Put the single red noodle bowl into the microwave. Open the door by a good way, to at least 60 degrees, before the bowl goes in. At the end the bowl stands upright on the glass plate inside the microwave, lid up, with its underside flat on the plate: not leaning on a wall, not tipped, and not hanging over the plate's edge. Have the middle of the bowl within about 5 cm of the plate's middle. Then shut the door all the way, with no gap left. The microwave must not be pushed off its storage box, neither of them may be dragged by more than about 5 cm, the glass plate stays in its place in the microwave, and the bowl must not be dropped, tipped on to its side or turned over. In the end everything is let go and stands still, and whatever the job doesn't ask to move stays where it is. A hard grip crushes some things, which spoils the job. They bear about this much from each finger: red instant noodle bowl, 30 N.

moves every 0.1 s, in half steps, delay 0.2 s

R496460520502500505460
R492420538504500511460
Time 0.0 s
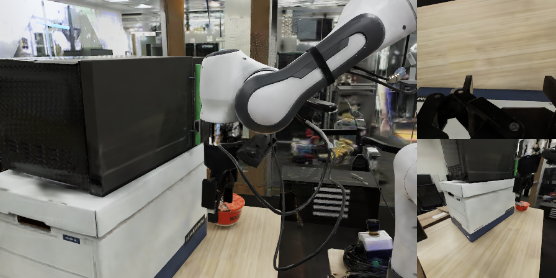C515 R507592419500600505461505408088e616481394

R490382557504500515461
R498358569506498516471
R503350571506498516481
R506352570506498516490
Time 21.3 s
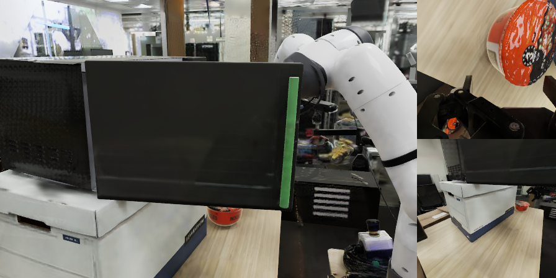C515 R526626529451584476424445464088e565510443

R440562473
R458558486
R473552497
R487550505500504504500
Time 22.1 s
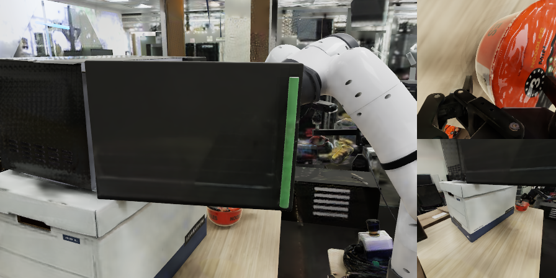C515 R516638521452584476424446464088e560513441

R501534498500498504500
R510534483500496504500
R518534469498494504500
R528534440498488504500
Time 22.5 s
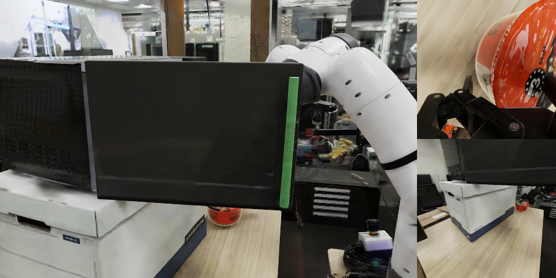C515 R516638522451584476424446464088e560513441

R538534414497484503500
R535534421497486501500
R533534410498484499500
R531534400499482497500
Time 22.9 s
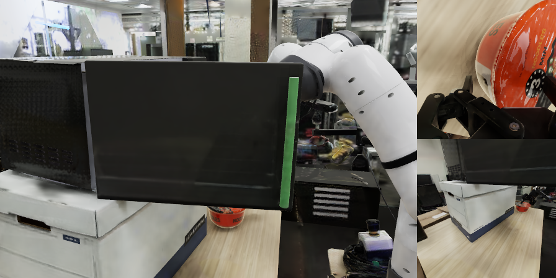C515 R518638517450583474427444461088e561511440

R528532416500484496500
R528532407500482496500
R527532400500480496500
R525532419500484496500
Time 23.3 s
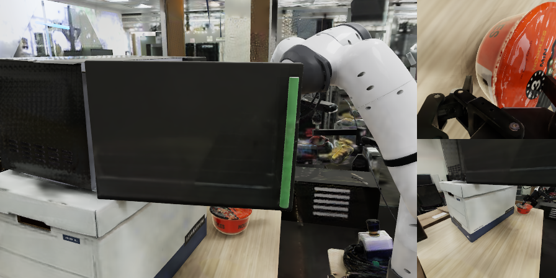C515 R521638507451582471430443457088e563506437

R524532410500484496500
R525532404502482496500
R522532420502484495500
R524532410501482494500
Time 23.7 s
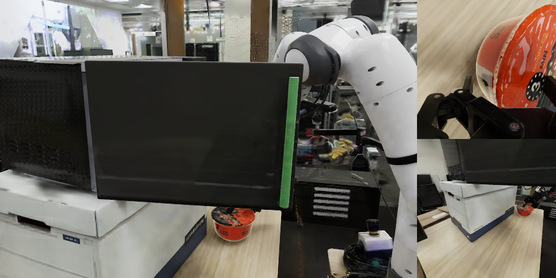C515 R522638496452582468433442453088e565502433

R523532403501480494500
R522532420501484494500
R523532414502482495500
R526532407502482495500
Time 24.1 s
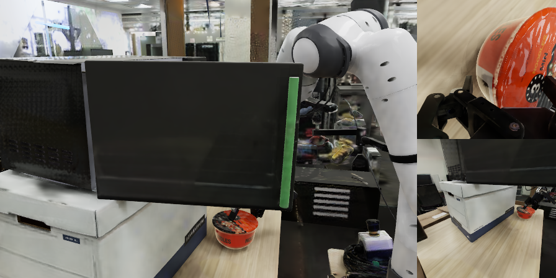C515 R523638485454582464437442448088e568499429

R526532422502484495500
R529532414501482494500
R532532407501480494500
R529532425502484495500
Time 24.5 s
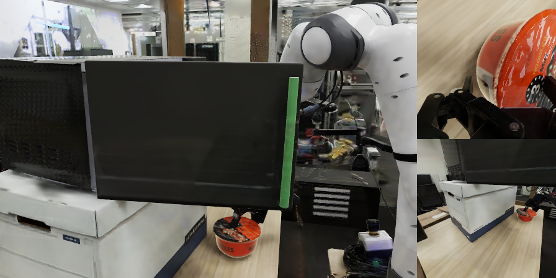C515 R523638475456581462440442445088e571495425

R534532419503482493500
R540532410503482493500
R537532427503484493500
R546530424503486493500
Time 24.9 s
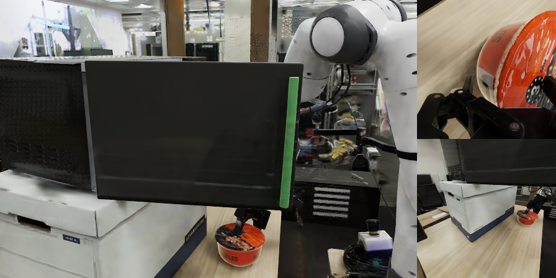C515 R524638466458581459444442441088e573493422

R553530429503488493500
R558530434503488493500
R562528444503490493500
R561526455503492493500
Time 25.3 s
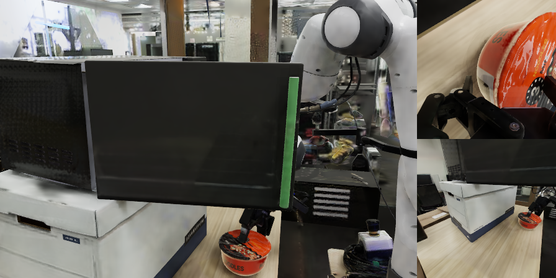C515 R527638455461581457447442438088e578489419

R558524467503494493500
R554524476503496493500
R551522483503496493500
R547522488503496493500
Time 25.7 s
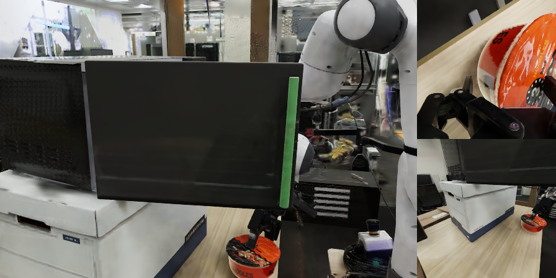C515 R532638449462581456448442437088e582487417

R546522490502496495500
R544520493502498495500
R540518498502498495500
R534514502502498495500
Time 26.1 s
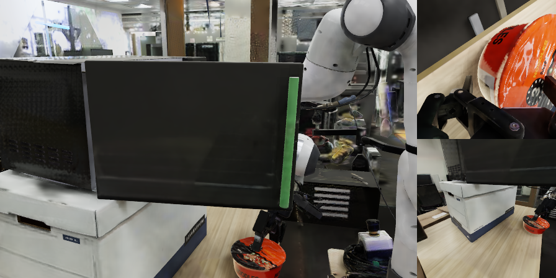C515 R535638446462581456449442437088e585486416

R531514505504498495500
R525514507504500495500
R524514510
R522514510
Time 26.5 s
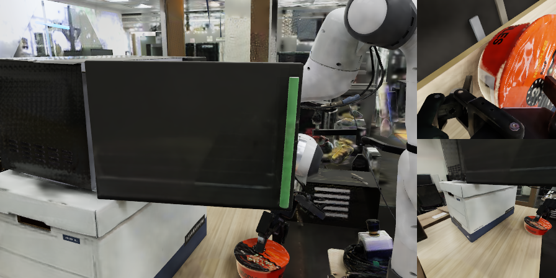C515 R537638445463582455449442436088e586486416

R519514511
R519514511
R519514511
R519514511
R519514511
R519514511
R519514511
R519514511
R519514511
R535514511
R550514511
R563514510
R569514511
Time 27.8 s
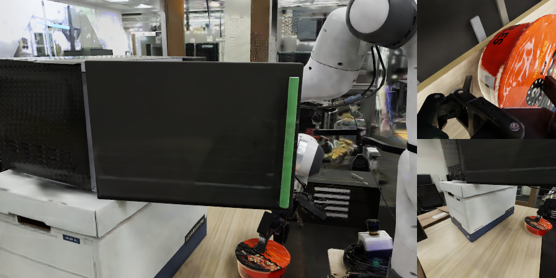C515 R538638445463582456449443436088e587485416

R559514511
R543514510
R529514508
R520514509
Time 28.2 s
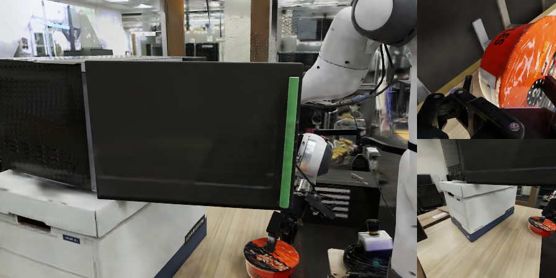C515 R543638445463582456448443436088e590485416

R515512506
R509508504
R505496502
R502484501
R506484501491500505500
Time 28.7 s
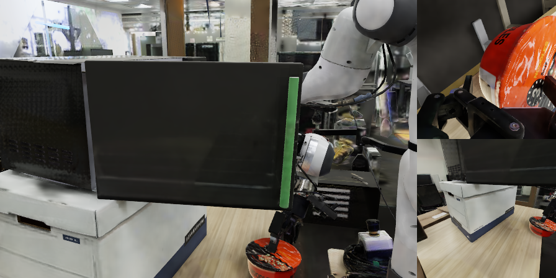C515 R545638445463582456449443436088e591485416

R506486501478502516500
R507486505467504525500
R509490519462506531500
R506498531461506533500
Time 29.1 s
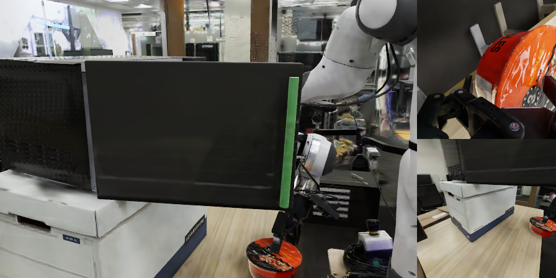C515 R546637443464581453450441436088e593484415

R502504536463506534500
R500512535463504534500
R500516535461504533500
R498518534461504533500
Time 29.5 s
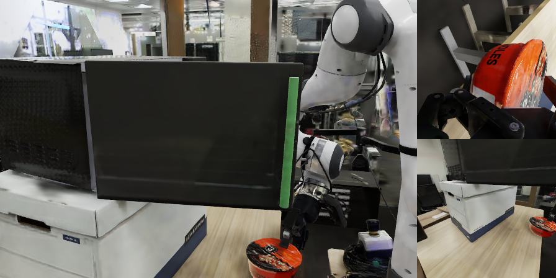C515 R550635441453564439460423450088e586488423

R497522536460504535500
R492524534460504535500
R488526532460504537500
R482524527464506532500
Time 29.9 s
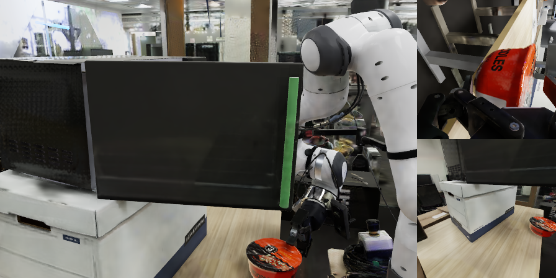C515 R554635441445542428473409468088e575501439

R475522522469506530500
R470518518473506527500
R469510517479506523500
R471506522486506518500
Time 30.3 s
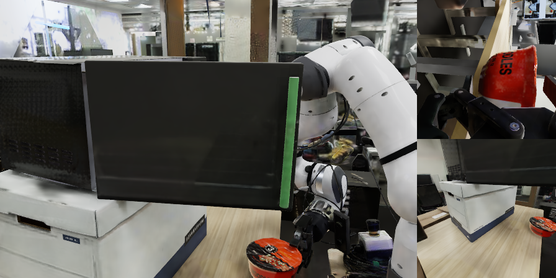C515 R554638441441522423484403484088e572514452

R473502525492506514500
R474496528495508511500
R474494528497508512500
R477492527498508510500
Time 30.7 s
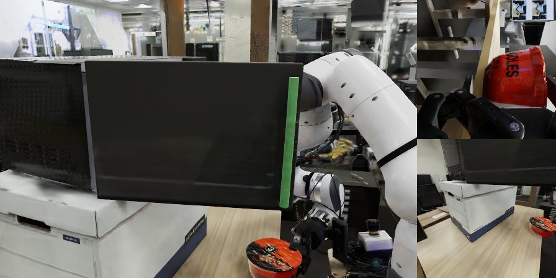C515 R553640440441514421489401490088e570521457

R482496521497508507500
R490500513498506505500
R496504505
hold
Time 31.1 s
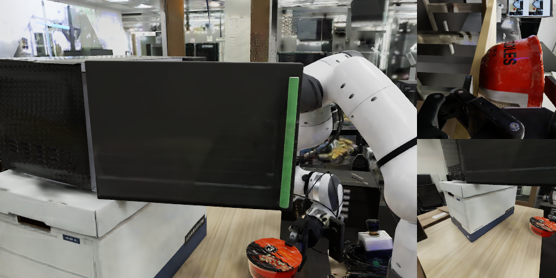C515 R551639443438511422493401491088e571522458

hold
hold
hold
hold
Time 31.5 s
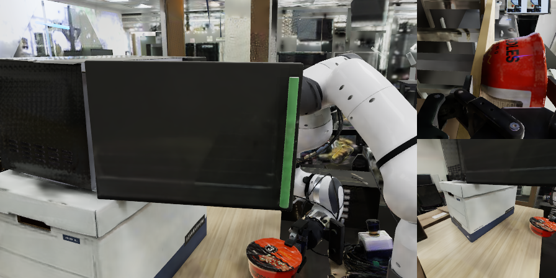C515 R551640444437510423494400492088e571524459

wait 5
R492496488
R484496478
R480496471
R477496468
R481498470
R484498476
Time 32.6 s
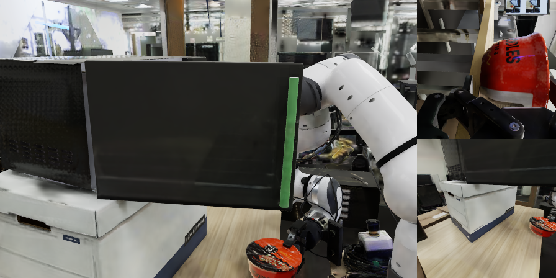C515 R549639442437509423494400493088e570523458

R489500480
R493502486
R496496489
R497492492
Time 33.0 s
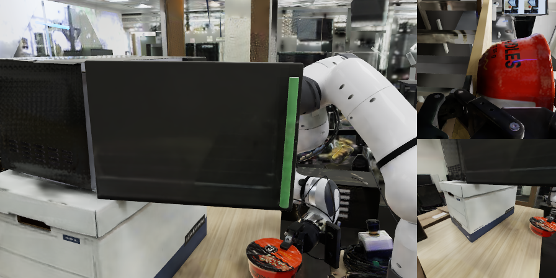C515 R546639439437508422495400494088e569523457

R499488493
R499486493
R501490494504500495500
R502494495
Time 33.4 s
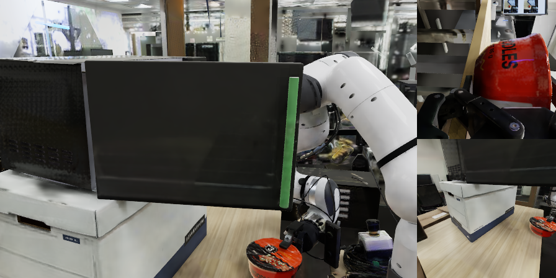C515 R546638439437508423495400494088e569522457

R502496495502500495491
R503496493502500495491
R503492493502500495493
R501488494
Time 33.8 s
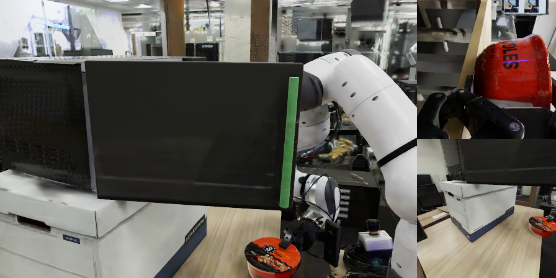C515 R546637439437509423495400493082e570521456

R500484496
R502480496
R505466498496500498500
R507452499493500501500
